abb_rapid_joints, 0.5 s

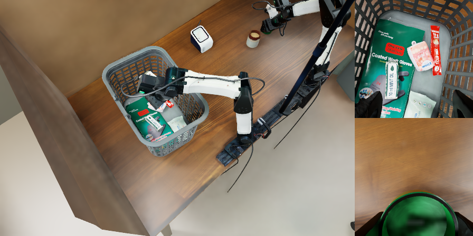R joints -16 103 57 -16 -2 1, 396 -363 44, 47 -11 -87, -28 -96 -3, 68. L joints 44 103 107 -74 24 32, 334 483 255, 52 -7 -85, 9 -99 13, 64. Camera -178 797 1194, 36 -30 -89, -65 -76 -1
T_ROB_R: MoveAbsJ [-16.1,103.3,57.5,-15.6,-1.6,0.6], vmax, fine, tool0;
T_ROB_R: g_MoveTo 68.2;
T_ROB_L: MoveAbsJ [44.3,102.9,107.3,-73.6,23.9,32.3], vmax, fine, tool0;
T_ROB_L: g_MoveTo 63.8;

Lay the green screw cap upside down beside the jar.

T_ROB_R: MoveAbsJ [-16.8,105.6,56.2,-14.2,-0.8,-0.2], vmax, fine, tool0;
T_ROB_R: g_MoveTo 64.1;
T_ROB_L: MoveAbsJ [44.6,107.2,101.5,-69.1,15.6,36.3], vmax, fine, tool0;
T_ROB_L: g_MoveTo 62.7;
